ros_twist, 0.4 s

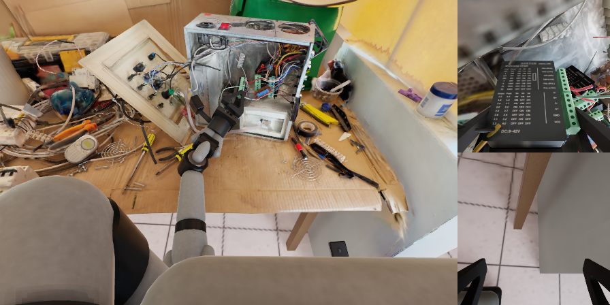R 297 -273 -253, 73 -15 -67, 0 -98 22, 89. L 641 32 109, 82 -49 29, -45 -25 85, 70. Base. Camera 63 59 497, 68 0 -73, 1 -100 1

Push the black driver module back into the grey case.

right_twist: {linear: {x: 0.000, y: 0.000, z: 0.000}, angular: {x: 0.00, y: 0.00, z: 0.00}}
right_gripper: {position: 0.089}
left_twist: {linear: {x: 0.002, y: 0.003, z: 0.007}, angular: {x: 0.01, y: -0.03, z: -0.01}}
left_gripper: {position: 0.081}
cmd_vel: {linear: {x: 0.000, y: 0.000}, angular: {z: 0.000}}
